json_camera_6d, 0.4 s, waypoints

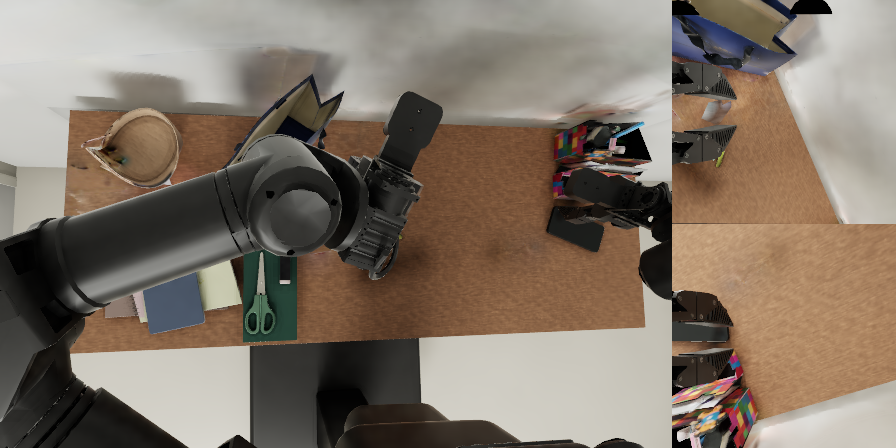R 496 -47 810, 0 -6 100, 37 -93 -6, 28. L 59 -80 602, 2 -27 96, 90 42 10, 33. Camera 848, 16 -7 -99
{"right": {"position": [0.496, -0.047, 0.810], "rotation": [-0.927, -0.374, -0.028, 0.375, -0.925, -0.057], "gripper": 0.028}, "left": {"position": [0.059, -0.080, 0.602], "rotation": [0.428, -0.868, -0.253, 0.904, 0.416, 0.103], "gripper": 0.033}}

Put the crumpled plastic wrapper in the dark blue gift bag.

{"right": {"position": [0.354, -0.015, 0.810], "rotation": [-0.868, -0.491, -0.068, 0.490, -0.871, 0.035], "gripper": 0.028}, "left": {"position": [-0.035, -0.121, 0.555], "rotation": [0.571, -0.722, -0.389, 0.802, 0.591, 0.080], "gripper": 0.000}}
